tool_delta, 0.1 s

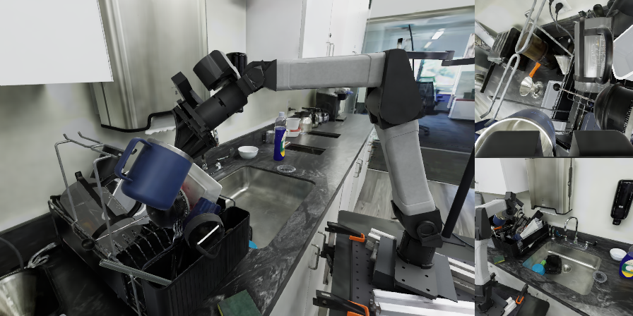R -119 167 419, -78 53 -33, 13 65 75, 4. Camera 620, 0 35 94, 100 1 0

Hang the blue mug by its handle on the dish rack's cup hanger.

R505509506500499502496
